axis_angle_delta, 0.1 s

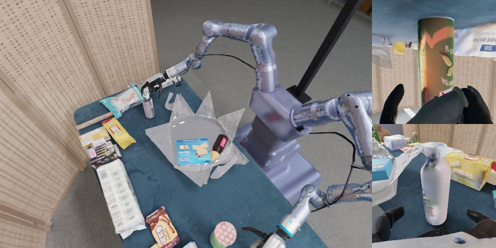R 442 -484 99, 58 77 -27, 80 -60 -1, 88, tips -22 82 132, -38 156 136, -36 84 91, -54 79 83, -68 78 71. L 442 349 111, 65 -74 -18, 75 66 0, 89, tips 21 78 136, 30 156 142, 30 73 86, 44 80 72, 60 82 59. Camera 666 343 1007, -27 -51 -82, -88 48 0

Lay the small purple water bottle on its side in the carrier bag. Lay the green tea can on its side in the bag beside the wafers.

right position: 0.4 0.2 -0.4; rotation: -0.16 -0.92 -0.36 0.6; gripper: 9.4; thumb: 0.0 0.0 0.0; index: 0.0 0.0 0.0
left position: 0.0 0.0 0.0; rotation: -0.34 -0.79 0.51 0.2; gripper: 9.4; thumb: 0.0 0.1 0.0; index: 0.0 -0.1 0.0
